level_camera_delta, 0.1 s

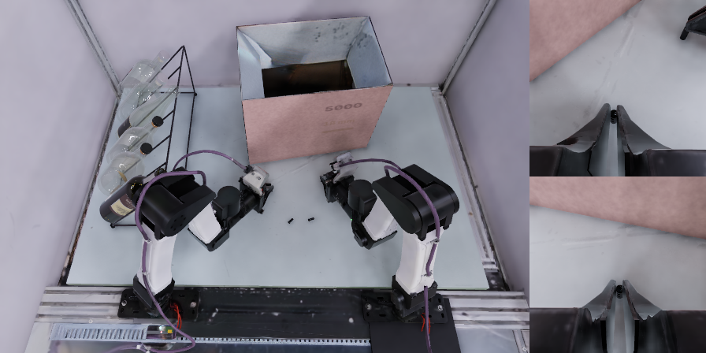R 149 918 541, -41 21 89, 91 2 42, 7. L -12 919 512, 64 18 75, 76 -2 -65, 7. Camera 954, -2 86 51, 100 3 0

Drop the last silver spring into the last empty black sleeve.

R500497501500500500501 L500500500500500500512
